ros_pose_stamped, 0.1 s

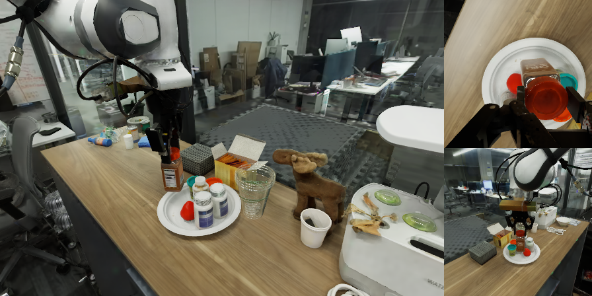R 570 72 168, 0 2 -100, 86 50 1, 44. Camera 304 -346 423, 65 61 -45, 68 -74 -2
pose: {position: {x: 0.5701, y: 0.0720, z: 0.1680}, orientation: {x: -0.499, y: -0.867, z: -0.008, w: 0.003}}
gripper: {position: 0.0436}

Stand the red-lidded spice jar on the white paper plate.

pose: {position: {x: 0.5773, y: 0.0736, z: 0.1594}, orientation: {x: -0.515, y: -0.857, z: 0.000, w: 0.002}}
gripper: {position: 0.0037}
